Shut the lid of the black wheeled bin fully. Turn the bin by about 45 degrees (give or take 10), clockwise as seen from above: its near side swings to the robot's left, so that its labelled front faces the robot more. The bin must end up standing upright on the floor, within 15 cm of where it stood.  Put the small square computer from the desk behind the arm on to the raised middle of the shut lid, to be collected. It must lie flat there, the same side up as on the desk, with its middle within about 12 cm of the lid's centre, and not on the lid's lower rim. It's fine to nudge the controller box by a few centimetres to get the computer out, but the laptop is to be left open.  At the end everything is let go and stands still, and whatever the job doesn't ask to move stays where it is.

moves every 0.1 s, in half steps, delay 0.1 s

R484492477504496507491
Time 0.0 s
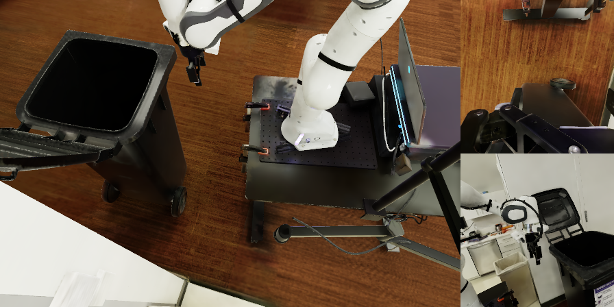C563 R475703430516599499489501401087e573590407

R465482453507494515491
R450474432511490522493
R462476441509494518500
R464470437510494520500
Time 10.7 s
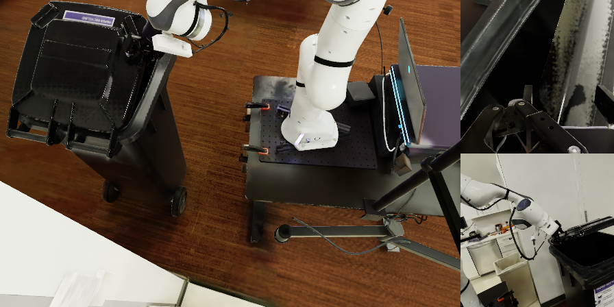C563 R420689433435574482437435458068e557591410

R485544537472504515500
R483522534479504512500
R480520533481504511500
R476512531484506512500
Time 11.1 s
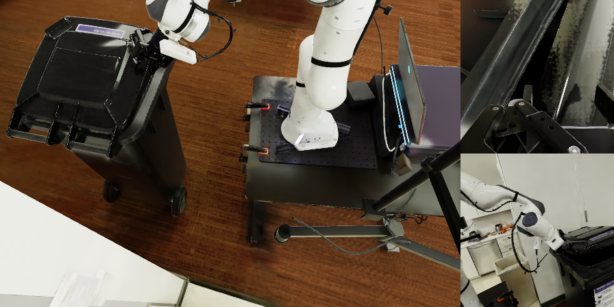C563 R422701435435571473437430467068e550592411

R475500529485506514500
R482496527488506514500
R486492527489506513500
R488488526491506512500
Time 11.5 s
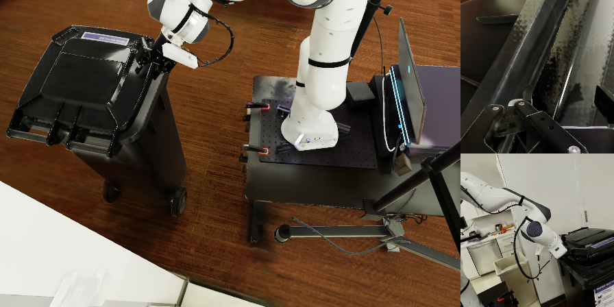C563 R422708436434568468437427473068e544594412

R488480526494506513500
R492474526496506512500
R496468524498506513500
R500466523500506512500
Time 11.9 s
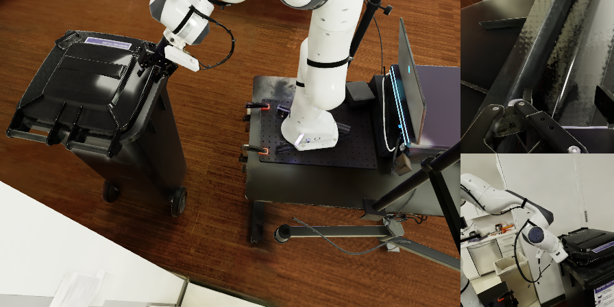C563 R422712436434567466438426475068e542594412

R506466522500506512500
R511466522500506512500
R514468520500506512500
R514468520499506510500
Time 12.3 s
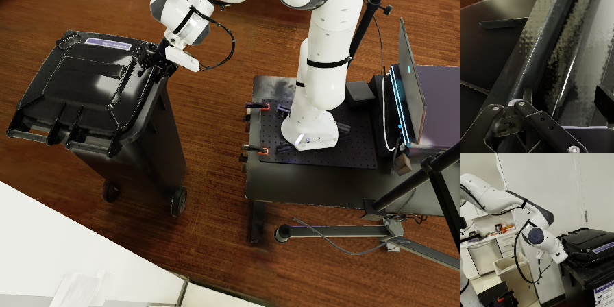C563 R422712436434567465438426475068e542595412

R514468520499506510500
R512468521499506510500
R512468521499506510500
R512468521499508510500
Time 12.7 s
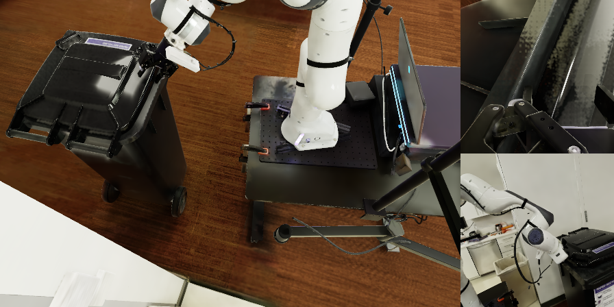C563 R422712436434566465439425475068e542594412

R512468521501508509500
R512468521500506507500
R509470518501504506500
R506480513
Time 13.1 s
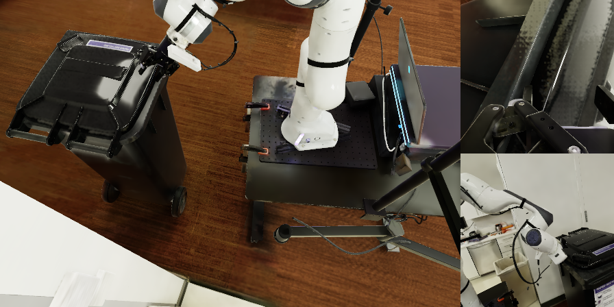C563 R423709438431564466441423477068e544594413

R510506501
R511528491
R506532491500500493500
R501526495
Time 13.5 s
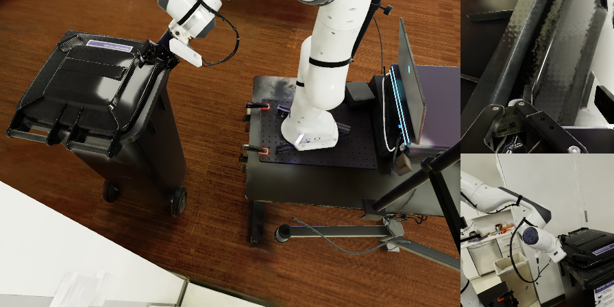C563 R424705439428562467443421478068e548593413

R493518497
R491512501
R489506502
R490502506
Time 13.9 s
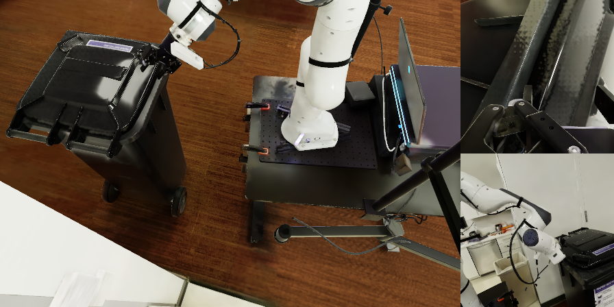C563 R425708438430563466441423477068e547593413

R490498506
R491496505
R495496503
hold
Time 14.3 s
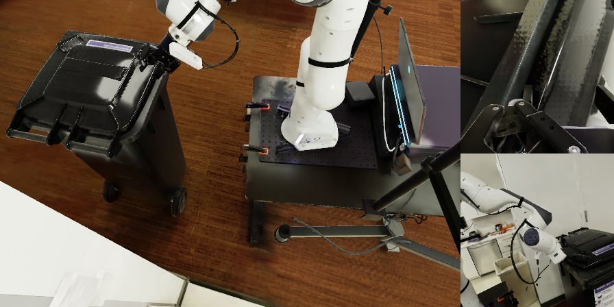C563 R424708438430564467441423477068e546593413

hold
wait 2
R531494493501500497500
R560488487
R559486485
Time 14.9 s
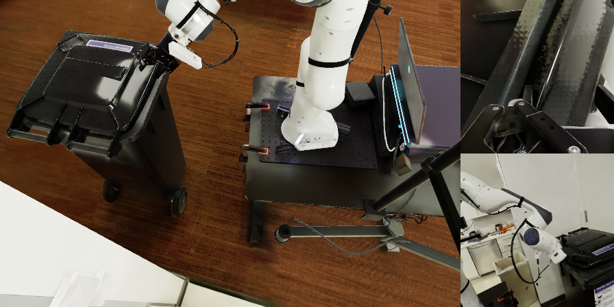C563 R424708439430564468441423477068e546593413

R557452482506498482500
R550426482511496472500
R536422483510496473500
R523428495513498471475
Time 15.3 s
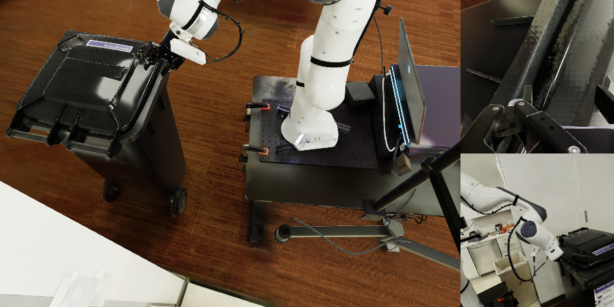C563 R429706439436570470434429475068e552592413

R519450516516498465475
R510480543520498455478
R497498560521500450488
R488514568520500448500
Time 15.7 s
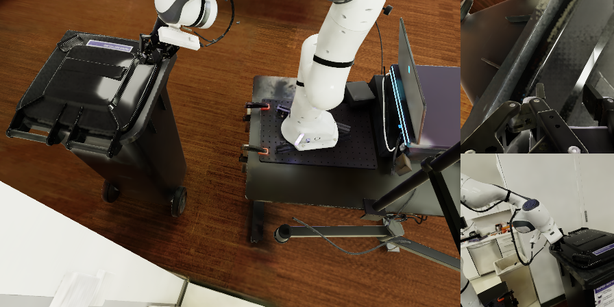C563 R430696441450584478423446467044e557591412

R479526578521500445500
R485528560514500457500
R485528560515500458500
R490526557513498459500
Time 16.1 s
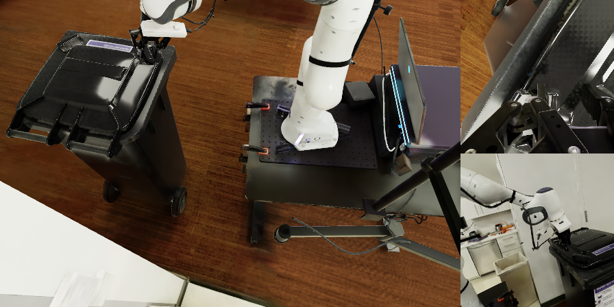C563 R426696449468594487414466463043e549593413

R495520557513498459500
R500514547509500469500
R504512545508500472500
R509512541510500473500
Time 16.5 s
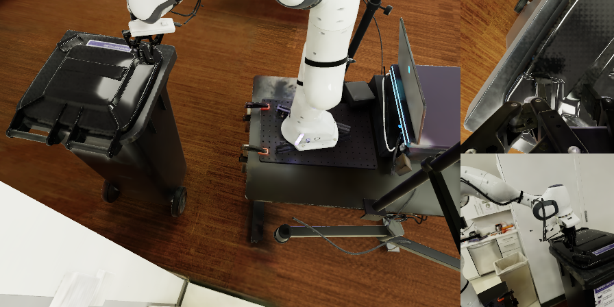C563 R422698454482598492410480460043e539596414

R511510542508500474500
R513508541508500474500
R515508540508500474500
R515508540508500474500
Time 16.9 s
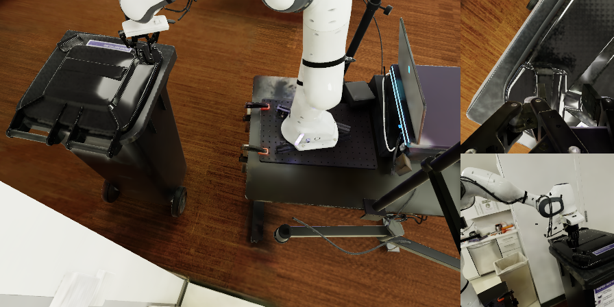C563 R421699457489599496409488459043e534598414

R515506540507502477500
R516506535506502480500
R520504530504502484500
R524504525503500486500
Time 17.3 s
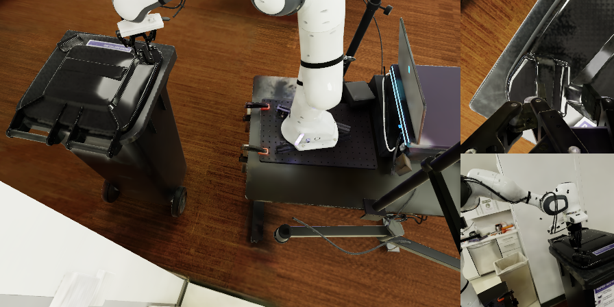C563 R419700459494600499409494459043e530600415

R528502523502500487500
R530502522502500487500
R530500519502500487500
R524500516501502490500
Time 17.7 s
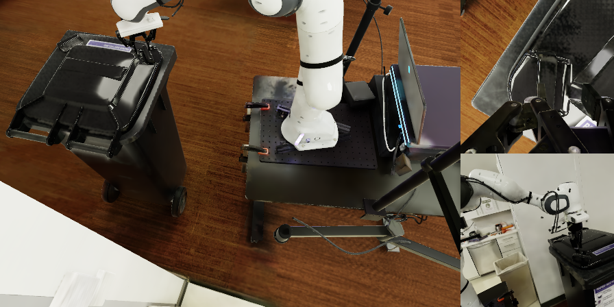C563 R420700460497600499409497459043e529601415

R515502510501502495500
R508502505
hold
hold
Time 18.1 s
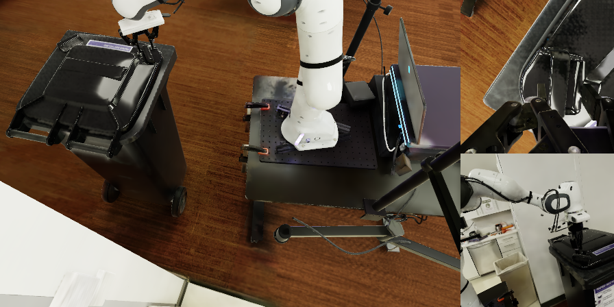C563 R422700462501600500408501460043e528601415

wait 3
R499516498
R497530499
R497540499
R496542500
R493538500
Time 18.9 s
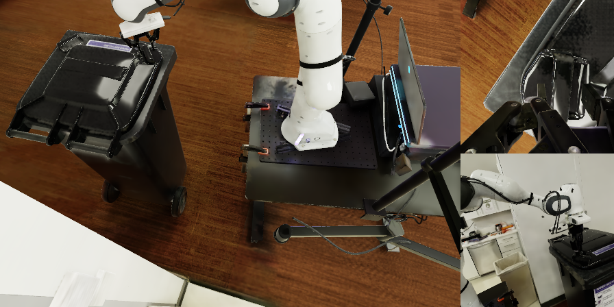C563 R423703463502600500408502460043e527602415

R495532499
R493528497
R495526496499500505500
R497526495497500507500
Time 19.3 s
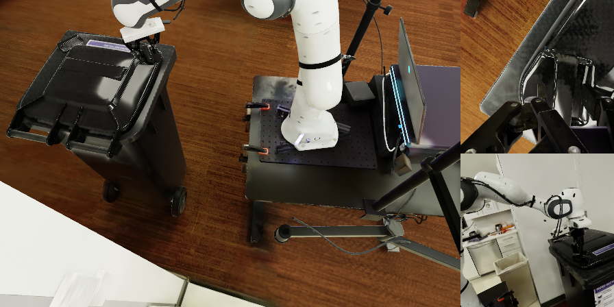C563 R422707463503600501408503460043e525603416

R497524495497500507500
R498518492497500507500
R498512492497500507500
R496508493497500507460
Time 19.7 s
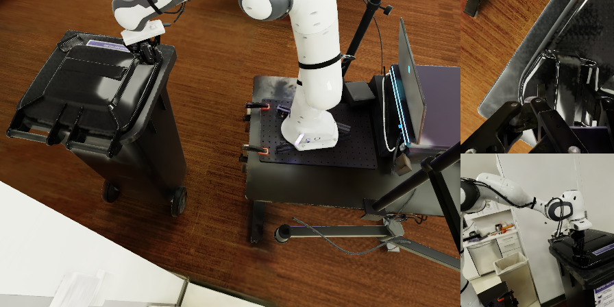C563 R422710463504600501408504460043e524604416

R496508493497500507460
R496508493497500507460
R498508492497498507469
R500506493496498505476
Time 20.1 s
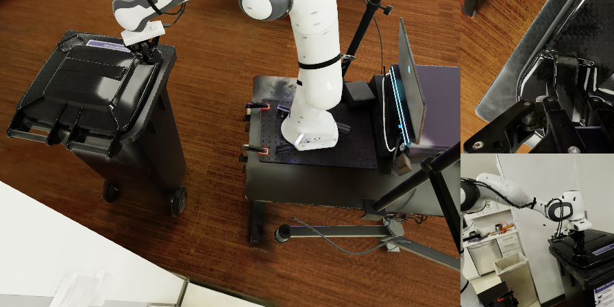C563 R422710463503600501408503460023e524604416

R500506493498498504476
R500506493498498504476
R501506495
R501506495
R501506495
R501506495
R501506495
R501506495
R501506495
R501506495
R501506495
R501506495
R501506495
R501506495
R501506495
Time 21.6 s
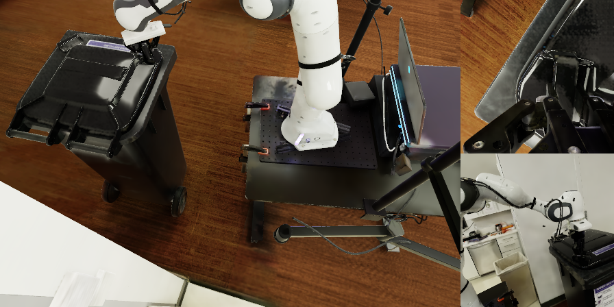C563 R422710463502600501408502461023e524603416

R501506495
R501506495
R501506495
R506506482497500502490
R510504470498502501490
R516502460498506501490
R520502448498508501490
R525502436498510501490
R530500426497512499490
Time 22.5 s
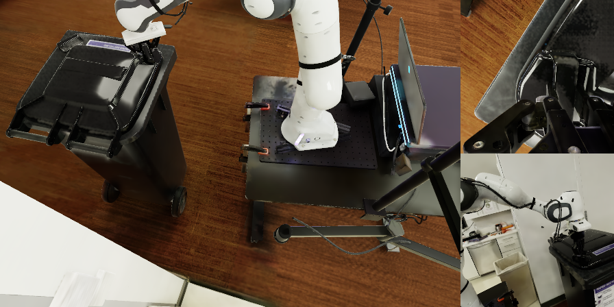C563 R422710463500600501407500462023e525603416

R534500414496512498490
R539500402492512495490
R544502387491514494490
R548506375491516494490
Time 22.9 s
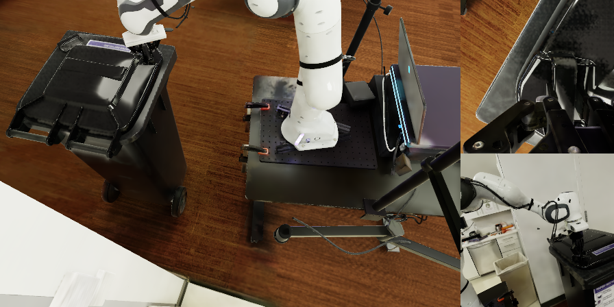C563 R422710463497600504406499467023e527602415

R555508364491518494490
R562508355489520493490
R556508368489516493490
R559512369489518493490e551474476
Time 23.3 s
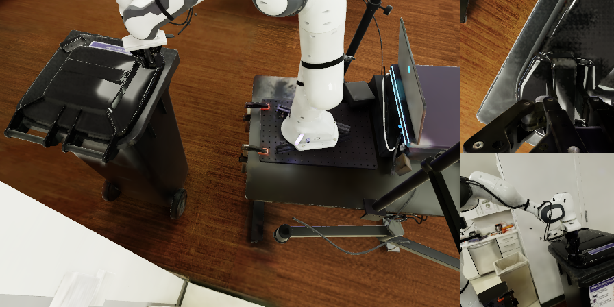C563 R425710457498600504404499473024e531600413

R559512354490524495490
R552512361490518495490
R552512359489520493490
R554512362489522493490
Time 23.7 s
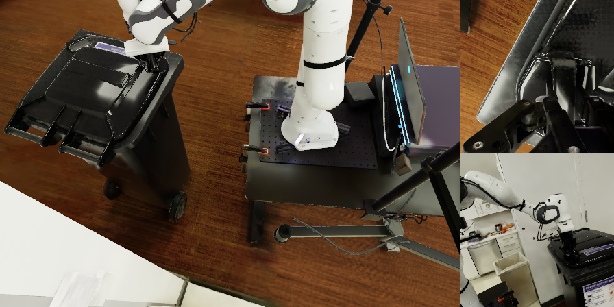C563 R429710451498600504402499481024e535597412

R553514363490524495490
R549512361491524496490
R545510358491526496490e549482480
R542506360491524496490
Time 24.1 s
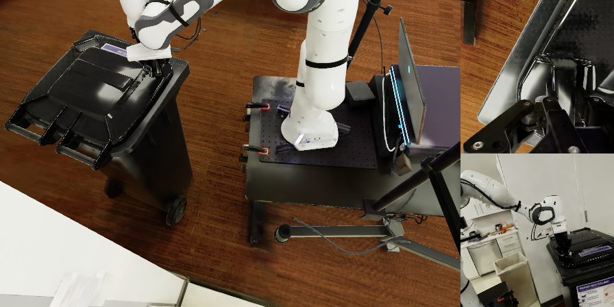C563 R433710446499600503401499488024e538596411

R545500347491526496490e553482480
R543500348491524496490
R542498360489518497490
R542496369488518496490
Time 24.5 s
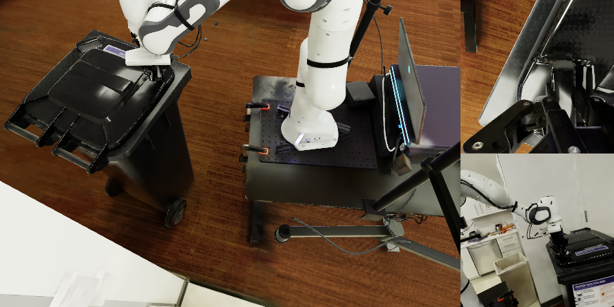C563 R435710439499600504400499498025e542594410

R541494375491520496490
R537496372491522496490
R531496366492524498490
R522496382493518500490
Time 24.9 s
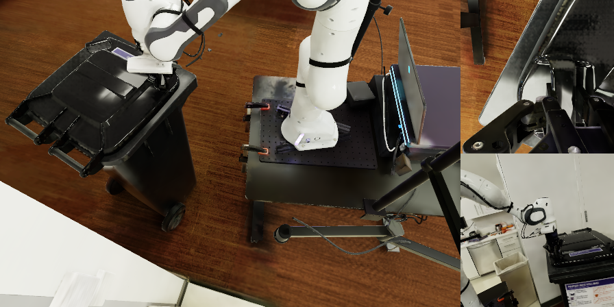C563 R440710431500600502400500507024e546593409

R520494383493518500490
R518498386493516500490
R513494390496516500490
R509496399496514500490
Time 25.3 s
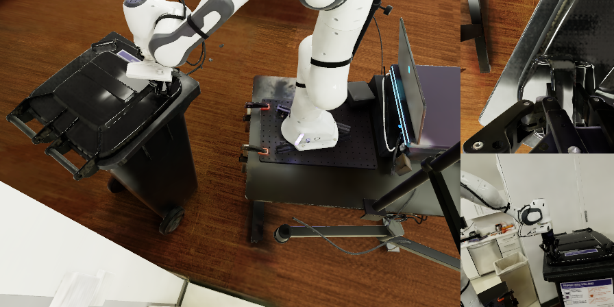C563 R442710425500600502401500514024e548592408

R508500402494512501490
R508502404494512501490
R506498405494510501490
R505498404494512501490
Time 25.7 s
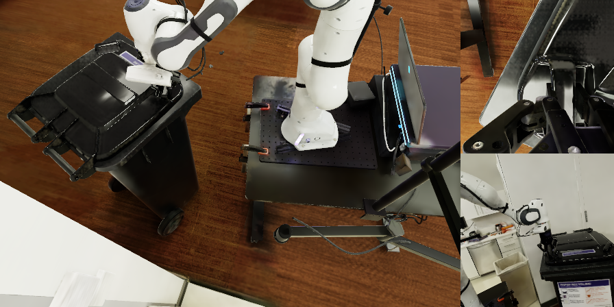C563 R443710421501600502402500518024e550592408

R504500402494512501490
R503500400494512501490
R501496406494510501490
R501496413494508501490
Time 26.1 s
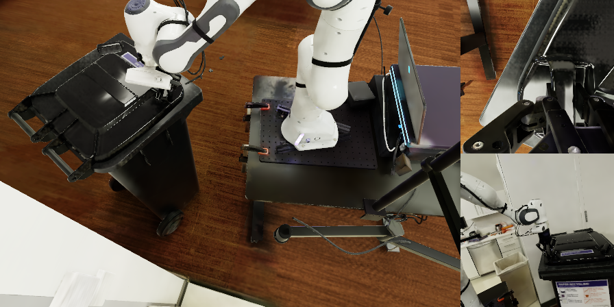C563 R444710418501600502402500522024e550592408

R498492419494506501490
R498490424494504501490
R497490425494504501490
R500500500500500500490
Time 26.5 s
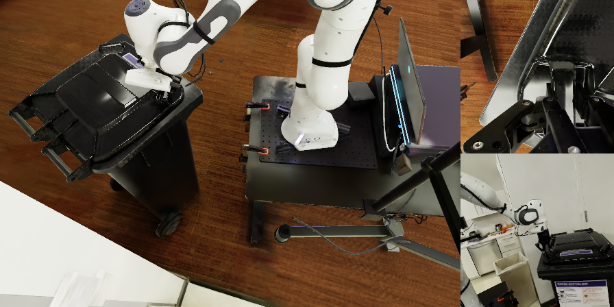C563 R444710417501600502403500523024e551592408

hold
R500498500
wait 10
R501496483
R504496467498504501490
R505496450
R507496435497506502490
R509496418497508502490
R510496401495510503490
R511494386494512501490
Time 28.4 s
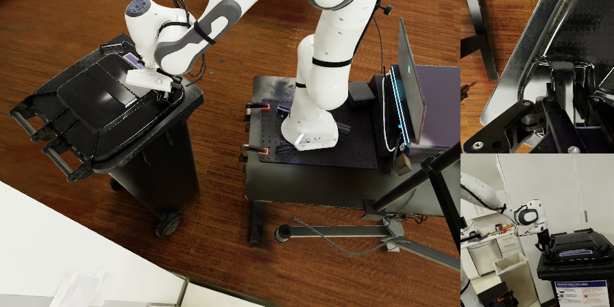C563 R445710417501600503403500524024e551592407

R509496375492512502490
R509496368492512502490
R508500367492512502490
R505502380492510502490
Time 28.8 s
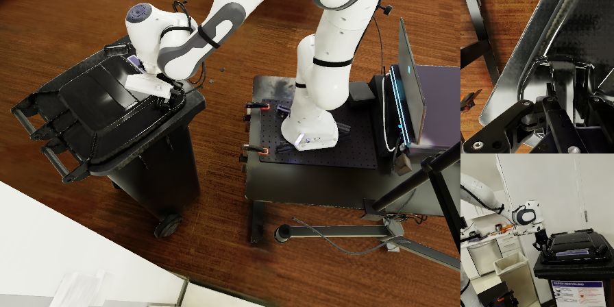C563 R446710412501600503404500528024e552591407

R502504384492510502490
R499500391492508502490
R496496385492510502490e498500485
R496496385492510502490
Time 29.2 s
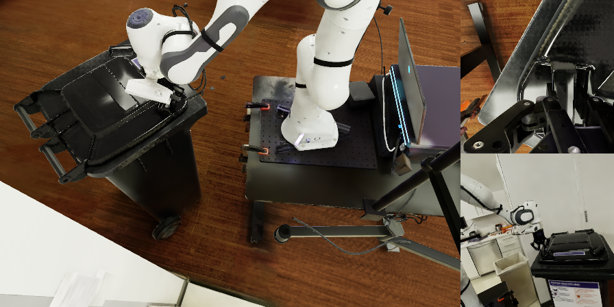C563 R447710407501600503405500531024e553591406

R496496388492508502490
R495494395492506502490
R492492402492506502490
R491490405492506502490
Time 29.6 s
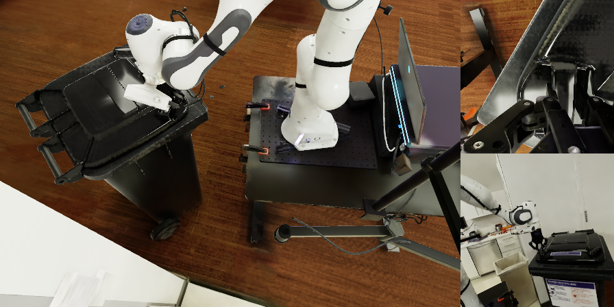C563 R448710401501600503407500535023e554591406

R490494403493504504490
R488488407493504504490
R485486406491502505490e496502489
R484486407491502505490
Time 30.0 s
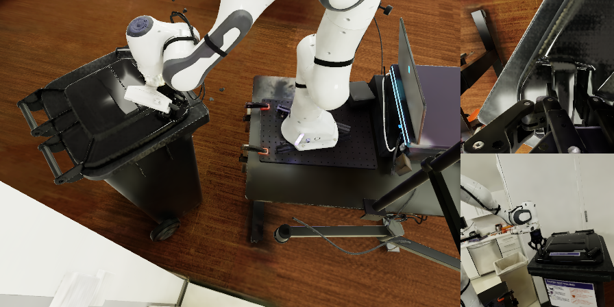C563 R449710400502600503407501537023e554591405

R485488413493500504490
R484488419493500504490
R500500500500500500490
R500500500
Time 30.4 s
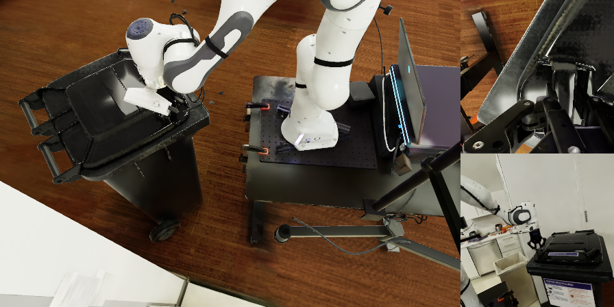C563 R449710398502600503408501538023e554591405

R500498500
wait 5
R500498500500500500516
R500498500500500500516
R500498500500500500516
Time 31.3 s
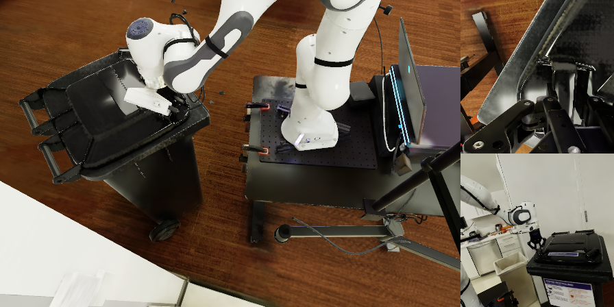C563 R450710398502600503408501538026e554591405

R501500502500500500509
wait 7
R501478502
R501456502
R501416502
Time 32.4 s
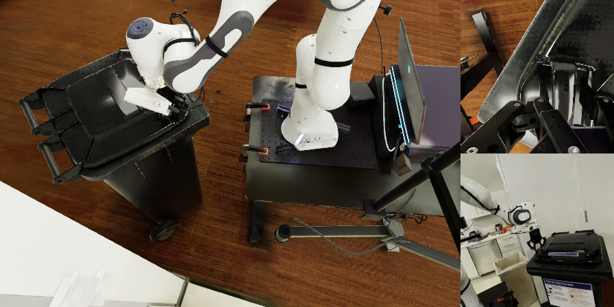C563 R449710398502600503408501538039e555591405

R503382501
R503398501
R503428501
R504464500
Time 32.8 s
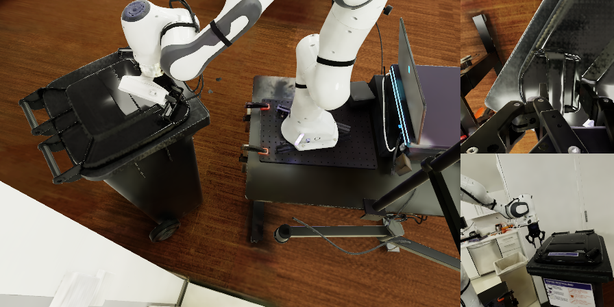C563 R449698398500600502408499539039e560590406

R504488500
R503494501503498493500
R502494499501498495500
R499494498
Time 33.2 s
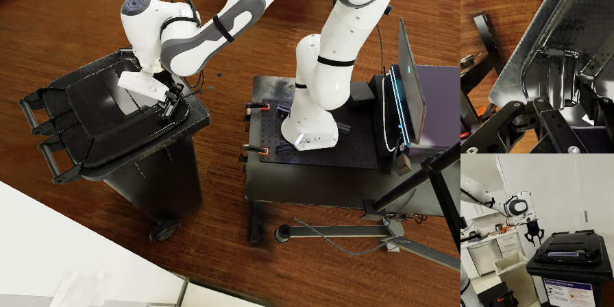C563 R450696398500600502408499539039e562590407

R495494499
R495498499
R495500499
R497502499
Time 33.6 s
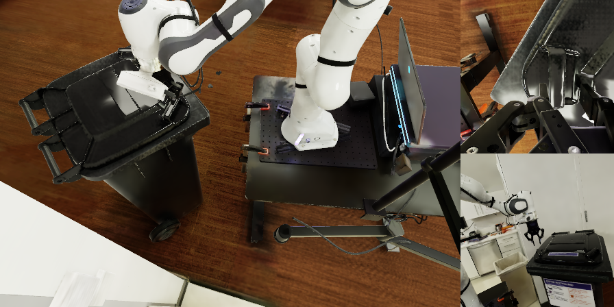C563 R450694398502600502408501539039e562590407

hold
hold
hold
hold
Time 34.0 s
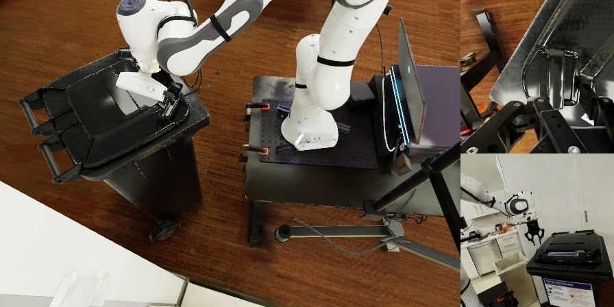C563 R449695398502600503407501538039e561590406

hold
R524500521494506494461
R547500539488510488461
R568500555482514483464
R559496544483512487474
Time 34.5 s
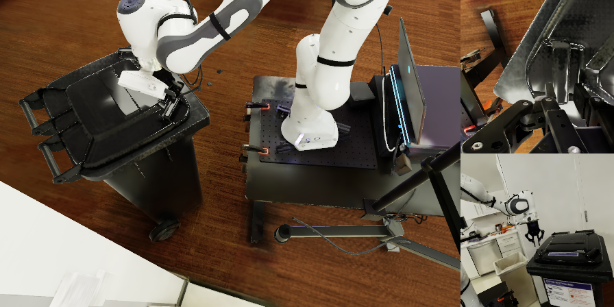C563 R452695401507600502408505540021e561590407

R566496544480512486483
R576498541479512485493
R588500545477514481500
R572500534480512486500
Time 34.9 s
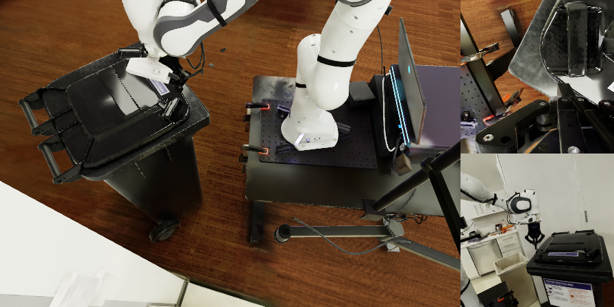C563 R461695410516598494412517544000e563590409

R572500534478514487500
R575500534477514486500
R583502541475516482500
R568502531479514489500
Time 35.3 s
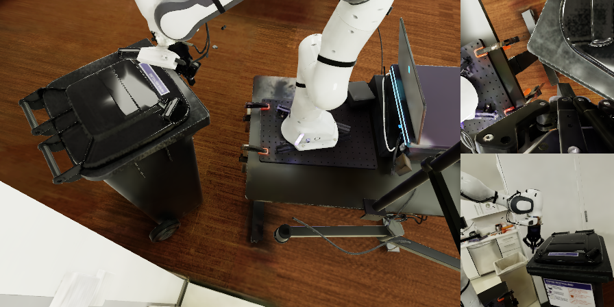C563 R470695417526596485417529547000e565590411

R567502534478514490500
R572500534475514489500
R581500537471516487500
R564500529476514491500
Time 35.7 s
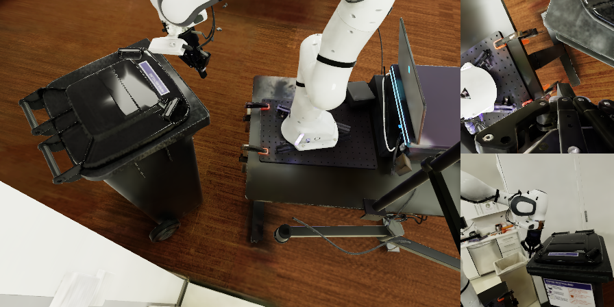C563 R480695425533591475423541549000e566590412

R564504529477516493500
R569506529477516493500
R576508533473518490500
R561508524478516495500
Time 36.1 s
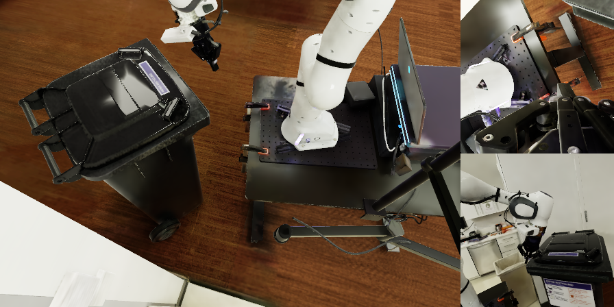C563 R490695432537586465429551549000e567590414

R560510527478516495500
R563514527478516495500
R572516534474518492500
R558516526478516495500
